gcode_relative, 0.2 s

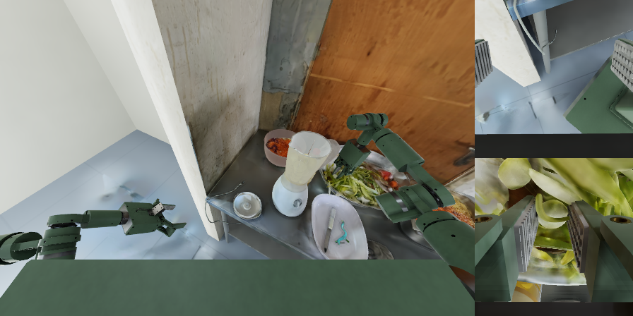R 625 -528 111, 1 0 -100, -97 -26 -1, 22. L 383 236 160, 37 -44 -82, -77 -64 0, 85. Base. Head 0 48. Camera 113 -1 804, 68 0 -74, 0 -100 0

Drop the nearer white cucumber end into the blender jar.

T1 G91 G1 X-0.1 Y0.1 Z0.3 A0.0 B-0.1 C0.0 S16.2
